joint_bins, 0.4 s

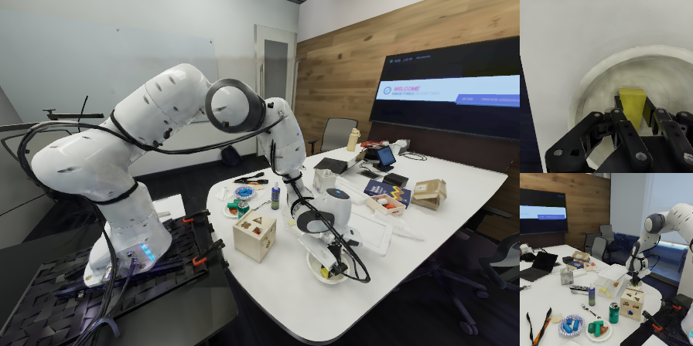R joints -19 59 -8 -100 4 161 -25, 556 -303 25, 0 -10 -100, 6 99 -10, 30. Camera 132 -511 647, 46 77 -45, 86 -51 0

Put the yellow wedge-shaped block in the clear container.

135 97 124 107 128 117 131 0
